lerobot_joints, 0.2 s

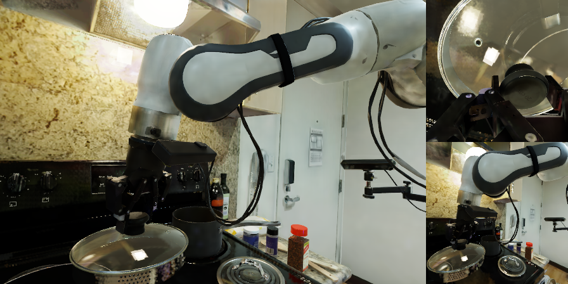R joints -2 18 24 -94 -14 121 28, 665 211 261, 20 -1 -98, 2 100 0, 55. Camera 344 513 418, 47 -88 1, -88 -47 5
{"j1.pos": -1.8, "j2.pos": 17.9, "j3.pos": 23.8, "j4.pos": -93.7, "j5.pos": -13.5, "j6.pos": 120.8, "j7.pos": 28.5, "grip.pos": 63}

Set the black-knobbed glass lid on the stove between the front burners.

{"j1.pos": -6.1, "j2.pos": 8.9, "j3.pos": 23.8, "j4.pos": -105.9, "j5.pos": -9.5, "j6.pos": 126.2, "j7.pos": 23.6, "grip.pos": 17}
